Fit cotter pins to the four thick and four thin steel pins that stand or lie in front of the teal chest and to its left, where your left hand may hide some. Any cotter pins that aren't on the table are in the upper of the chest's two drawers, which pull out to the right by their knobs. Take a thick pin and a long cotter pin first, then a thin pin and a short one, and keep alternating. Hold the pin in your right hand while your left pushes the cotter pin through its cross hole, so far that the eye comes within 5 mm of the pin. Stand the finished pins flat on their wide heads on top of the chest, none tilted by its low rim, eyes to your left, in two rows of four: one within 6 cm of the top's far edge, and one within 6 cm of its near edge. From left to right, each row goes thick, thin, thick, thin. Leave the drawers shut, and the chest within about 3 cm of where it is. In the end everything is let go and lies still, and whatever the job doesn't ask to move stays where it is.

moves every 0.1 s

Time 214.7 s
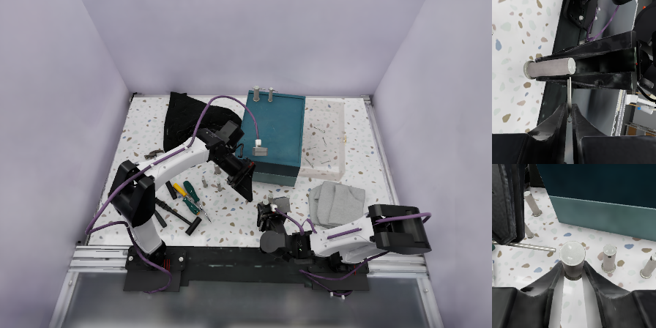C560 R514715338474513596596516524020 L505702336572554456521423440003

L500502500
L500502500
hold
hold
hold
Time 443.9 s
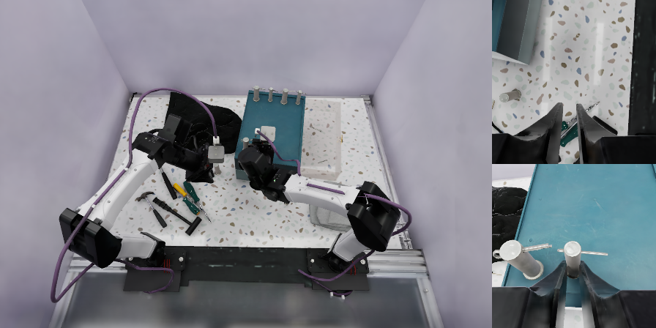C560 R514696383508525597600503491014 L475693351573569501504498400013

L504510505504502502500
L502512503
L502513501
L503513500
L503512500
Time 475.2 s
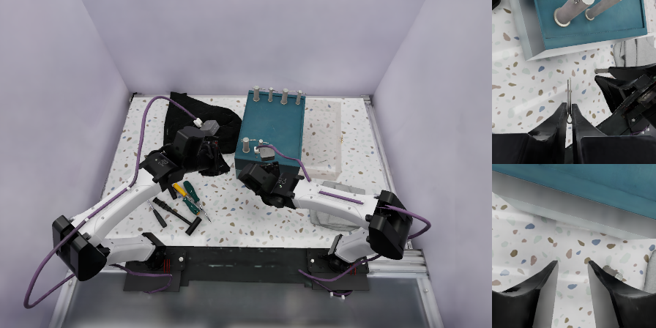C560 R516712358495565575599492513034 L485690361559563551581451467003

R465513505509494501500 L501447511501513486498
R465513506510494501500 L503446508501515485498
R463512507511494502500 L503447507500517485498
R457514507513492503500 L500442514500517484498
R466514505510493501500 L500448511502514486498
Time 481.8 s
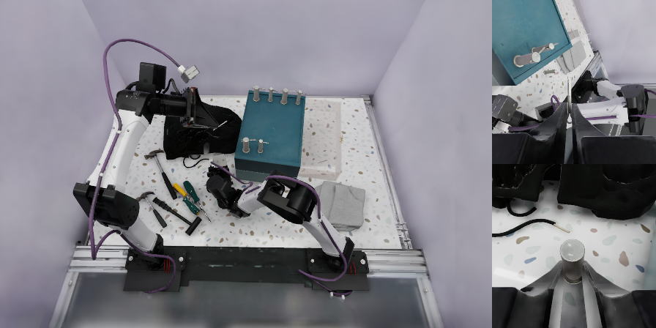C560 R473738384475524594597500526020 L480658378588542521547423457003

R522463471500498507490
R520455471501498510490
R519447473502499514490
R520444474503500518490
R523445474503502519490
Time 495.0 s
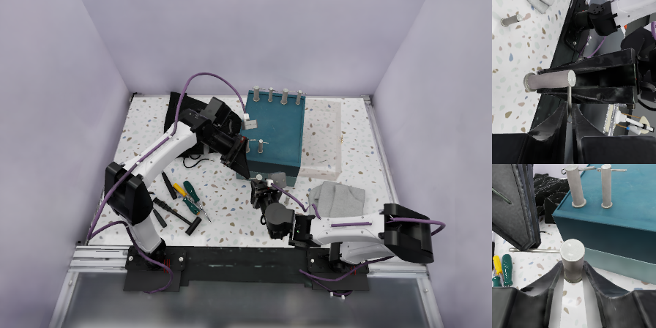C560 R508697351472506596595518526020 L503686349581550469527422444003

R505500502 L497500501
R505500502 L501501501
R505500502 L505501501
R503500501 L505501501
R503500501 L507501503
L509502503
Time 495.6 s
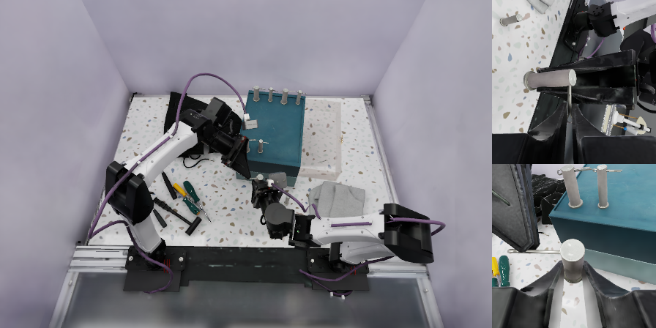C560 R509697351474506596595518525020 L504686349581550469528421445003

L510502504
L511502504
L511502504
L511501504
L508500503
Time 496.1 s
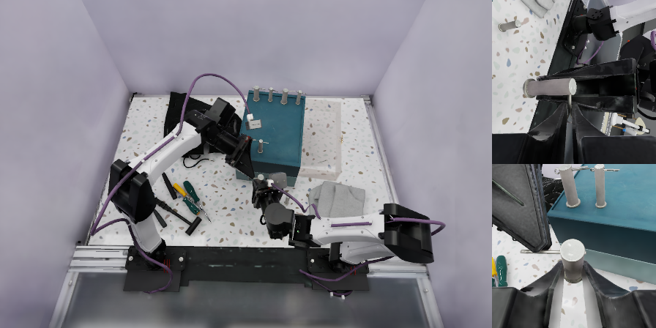C560 R510697351475507597596517524020 L507687350581549468527420446003

R499499499 L506500503
R499499499 L504500502
L503499502
L503500502
L503499502
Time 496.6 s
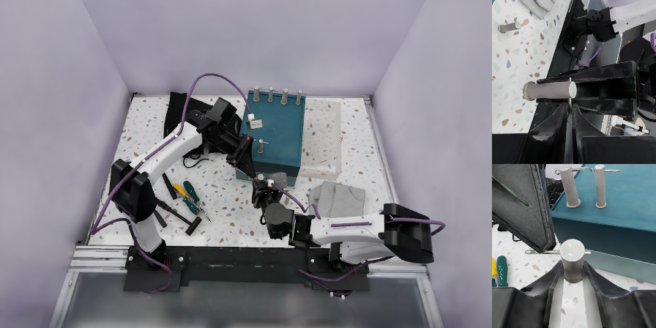C560 R510697351475506597596517524020 L508687350581549468527421446003

L502500502
L501500502
hold
hold
hold
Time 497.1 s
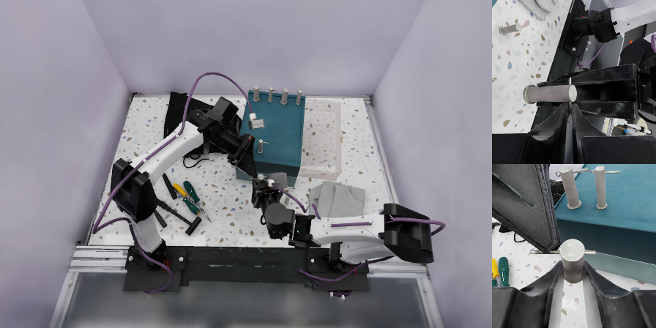C560 R510697352475506597595518524020 L508687350580550469528421445003

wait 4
L499501501501500500517
L499501501501500500517
L500501500501500500515
R501502500 L501497498
R501503500 L501496498
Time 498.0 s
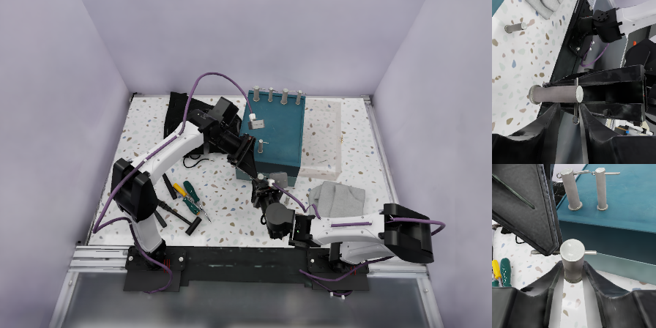C560 R509696352475505597595519524020 L508688351580552470530423444019

R501503500 L500496498
R500503500 L500496498
R501503500 L495496496
R500503500 L491496494
R500503500 L488496492
R500502499 L487496490
L486495491
L486495491
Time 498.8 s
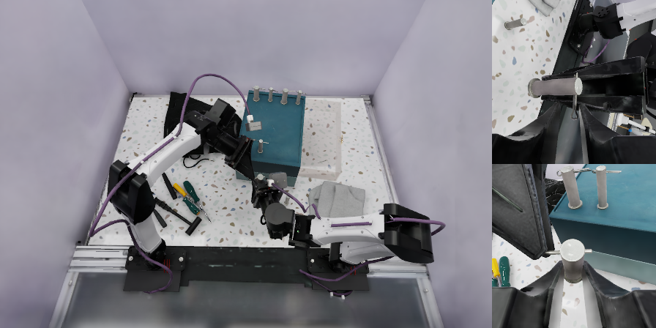C560 R509697351474506596595518524020 L506688349580552470529423443019

L486496491
L486495491498499498500
L489495492
L492495493
L496495495
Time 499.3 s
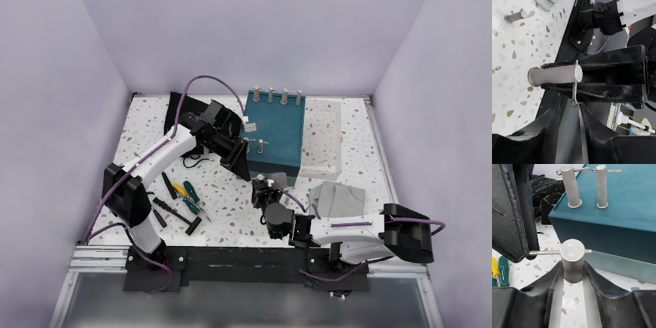C560 R509697351474506596595518524020 L503688348580552470529423443019

L497496495
L497495496
L497495496
L497495496
L498496497
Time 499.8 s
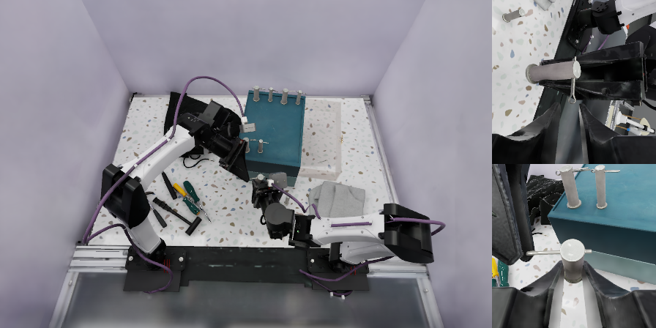C560 R510697351475506597595518524020 L502687347581551470528422444019

L499497498
hold
hold
hold
hold
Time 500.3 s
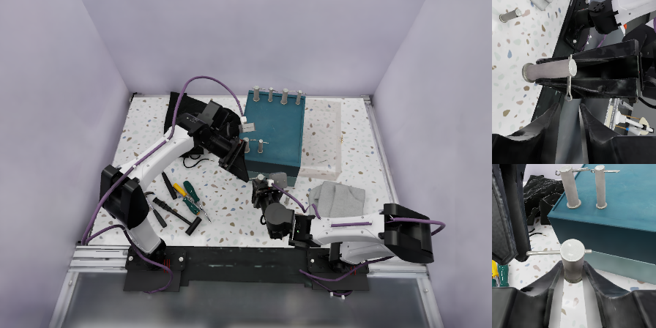C560 R510697351475506597595518524020 L502687347581550470527422444019

L500501500499500501481
L500501500499500501481
L500501500500500501489
hold
L505502501
L509502501500501500500
L513503502
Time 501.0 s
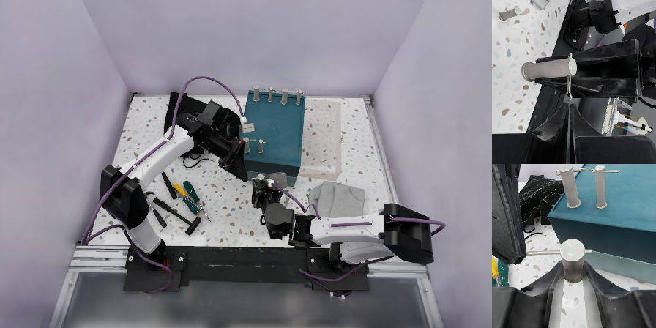C560 R510697351475506597595518524020 L502687347581550469528421445000

L516503504
L518504506
L520502506
L520501508
L520500508503500499500
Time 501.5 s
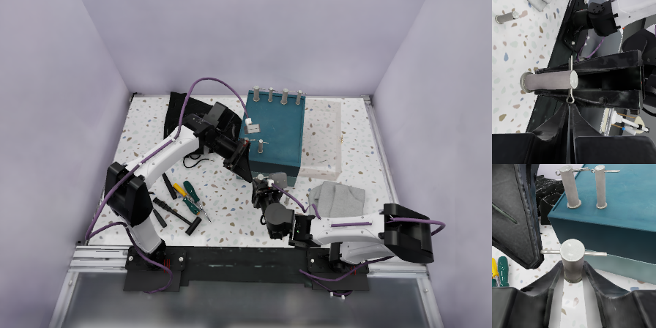C560 R510697351475506597595518524020 L506688347580550468528420446000

L516500508503500499500
L512500507503500500500
L509500506503499500500
L508500506503499500500
L504500504503499500500
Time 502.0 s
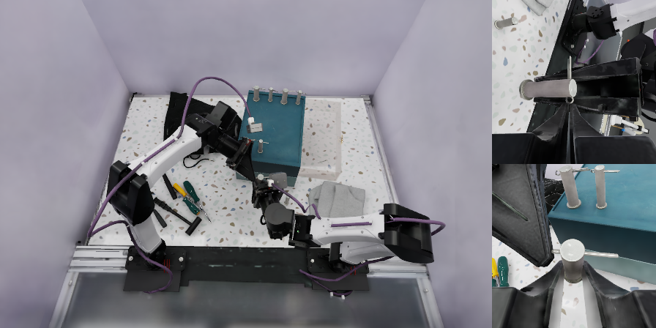C560 R510697351475506597595518524020 L507688348581549468527420447000

L500499504503499500500
L497499503503499500500
L494499502503499501500
L492498501503500501500
L490498499503500501500
L489497500503500500500
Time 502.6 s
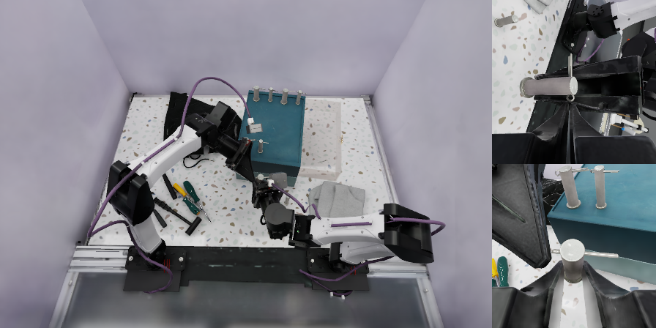C560 R510697351475506597596518524020 L507688347580550467528420447000

L491496500503499500500
L493496499503500500500
L495497498
L495499498
L496498499
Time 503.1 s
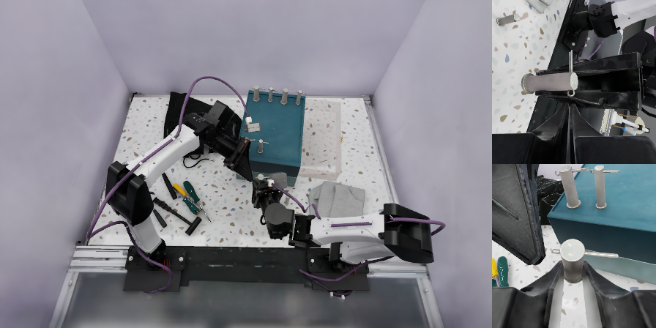C560 R510697351475506597596518524020 L505688348581550468528420446000

L496498499
L497499500
L497499500
L498501501
L499502501
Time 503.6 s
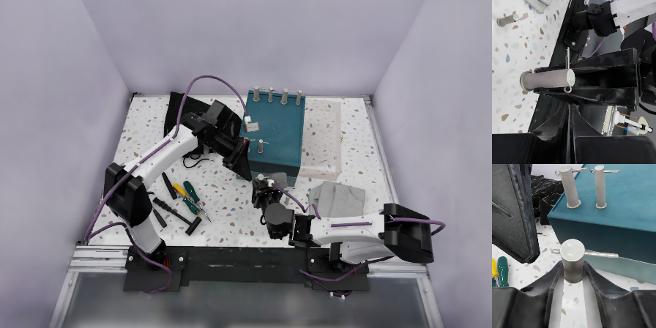C560 R510697351475506597595518524020 L505687347581550469527421444000

L499502501
L500502500
hold
hold
R512496505500501501490 L493503501507502502500
R524493510499503501490 L486504502515504503500
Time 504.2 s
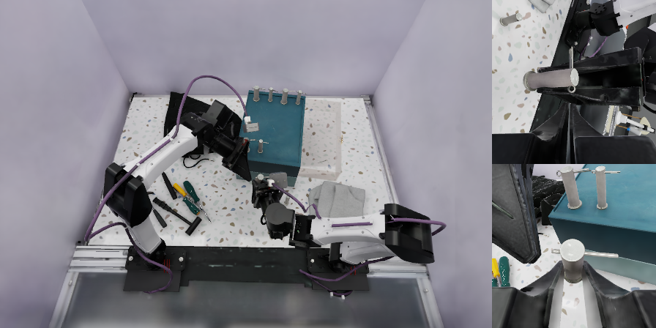C560 R510695351474505596595519525020 L504688348580552470528423442000

R534495520498507497490 L480505503520506503514
R540504529497510490490 L476504504521507503513
R536516530495510485490 L477506504519507503512
R524513533491507484490 L477510504518507503500
R516501535488506488490 L477512503517508503500
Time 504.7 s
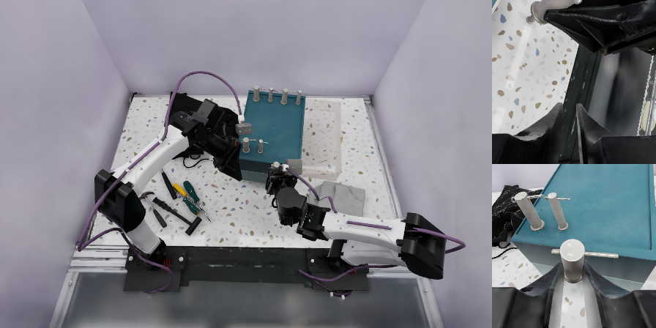C560 R523693362487509599598516512020 L496689349577560477525440424013

R510490537487505491490 L477511502517508503500
R507497539488507492490 L476510503519508503500
R506512538488507489490 L475511502520509503500
R506522532489507488490 L478510502517508503500
R507526525492506490490 L478510503519508503500
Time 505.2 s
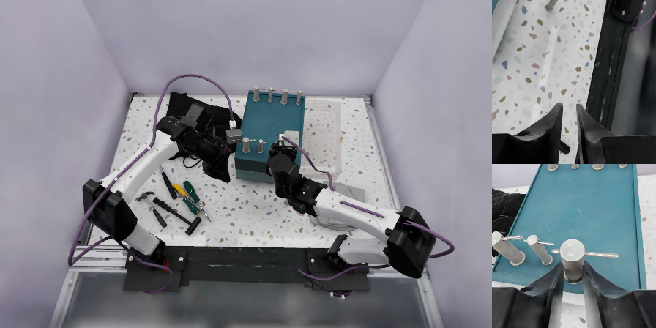C560 R525690376497521598600509501020 L487692350573566485519458411013

R508522518495505493490 L480510504519508502500
R507518514498505495490 L482510503517507502500
R506512511499504496490 L486507506518507501500
R504507508500503498490 L489506508517507500500
R505503506500503498490 L490506509516507500500
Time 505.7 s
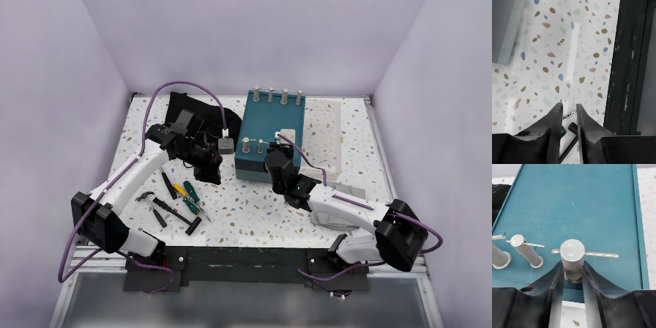C560 R526694379500524597600505499020 L480695349571570492512477404013

R506502506500503498490 L492505509514506500500
R506503506500503498490 L493504509515505500500
R506503506500503498490 L494504507516506500500
R504503505 L493504507517506499500
R503501503 L495502508515505499500
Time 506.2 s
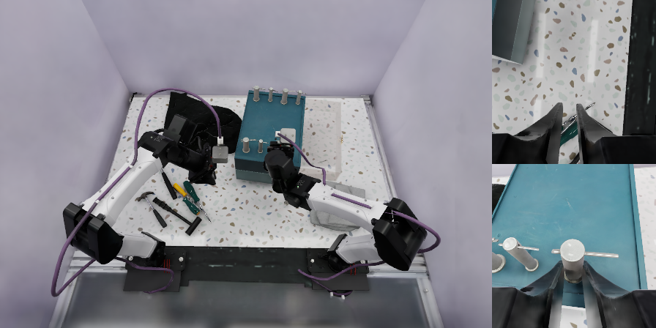C560 R527696380502525597600503497020 L476696350571570499505493400013

R502499501 L498502508510503499500
R502497501 L501501508506501499500
R502497501 L502502507503501499500
R502498500 L502502506
R501498500 L502501505
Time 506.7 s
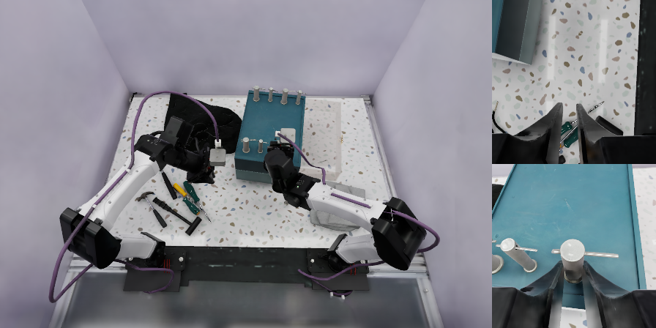C560 R527696381503524597600503496020 L475696351572570502503500400013

L503501504
L502502503
L502502501
L501503500
L501503500
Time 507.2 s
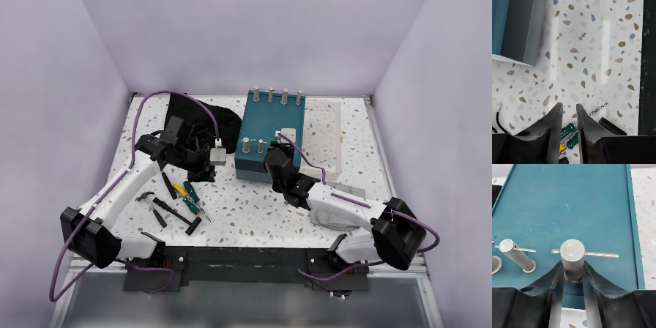C560 R528696381503524597600502496020 L476696352572569503503501400013

hold
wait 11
R498503499
R497506499500499498490
R497509499
R499512500500500496490
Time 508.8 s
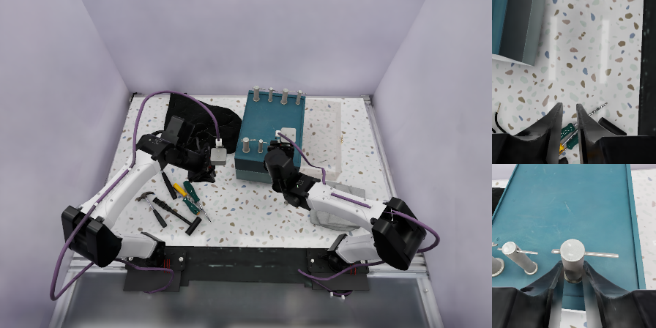C560 R527695381503523597600504496020 L476697352572570502503500400013

R500515500499500496490
R500517499498500496490
R501516498498500496490
R501515497498500496490
R502515497498500496490
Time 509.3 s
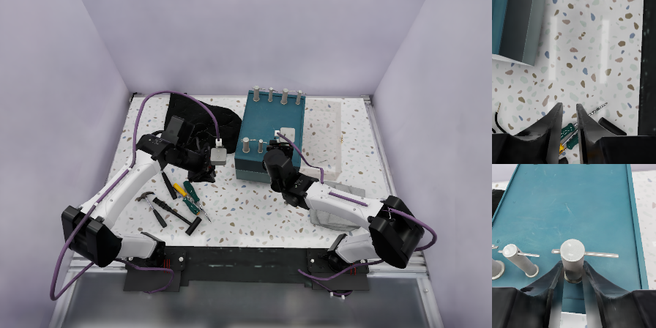C560 R527695382504522597600503495020 L476697352572570502503500400013

R502515497498499496490
R502515497498499496515
R502515497498499496515
R501512497498499497514
R501510497498499497500
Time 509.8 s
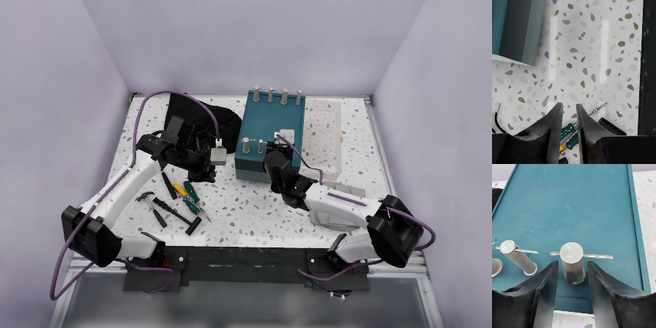C560 R527697382504522598600503495033 L476696352572570502503500400013

R502510498497500497500
R502507498498500497500
R501505499
R501504499
R501503499
R501502496
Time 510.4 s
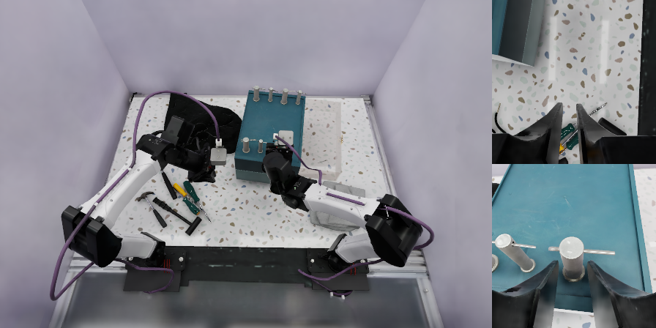C560 R527698381504523597600501496033 L476696352572569502503500400013

R501501494
R501499492
R501497491
R505491481499503503500
R509485471498505505500
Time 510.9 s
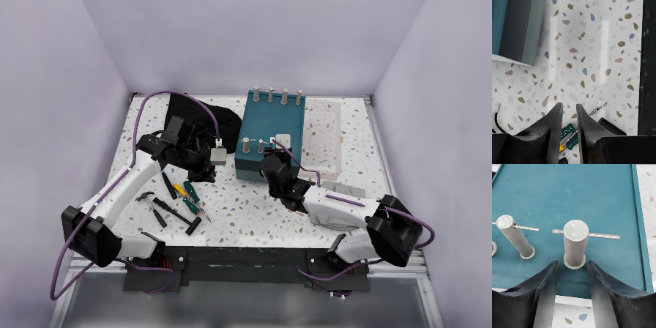C560 R526700377504526597600497497033 L476696352572569502503500400013

R518477464496510507500
R525471464494514508500
R527471471493516508500
R534472472491519509500
R541476471488521508500
